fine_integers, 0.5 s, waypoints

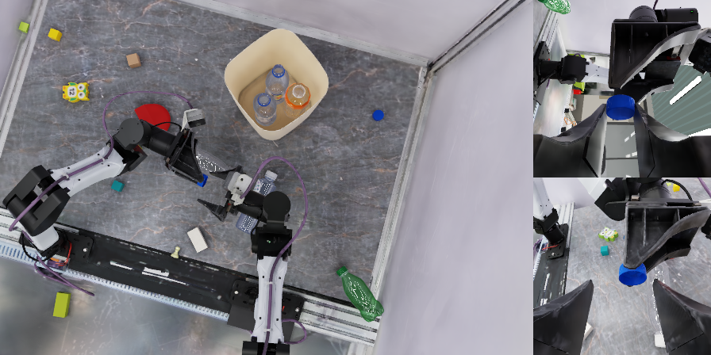R 256 -90 239, 14 99 -7, 98 -14 -16, 67. L 274 -67 231, -18 -98 5, 17 2 99, 29. Camera 245 -237 1382, 6 2 -100, 27 -96 0
25585,-8994,23924,-14279,-10611,-11604,6674,27434,-6688,23100,15256,-130,-2775,2919

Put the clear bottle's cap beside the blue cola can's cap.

26692,-8112,23830,-14644,-10246,-12029,4972,27434,-6688,23100,15308,6,-2723,0
